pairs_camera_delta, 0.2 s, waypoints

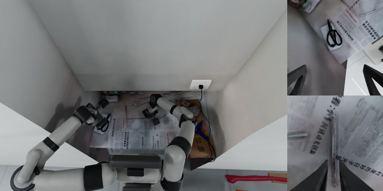R 49 164 1301, 2 51 86, -88 42 -23, 18. L -266 121 970, 3 20 98, 73 67 -16, 89. Camera 1241, -2 -50 -87

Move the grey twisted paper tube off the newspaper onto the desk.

R: position x=-1 y=+0 z=+4 rotation rx=+0.5 ry=+0.1 rz=-0.1 grip=-1
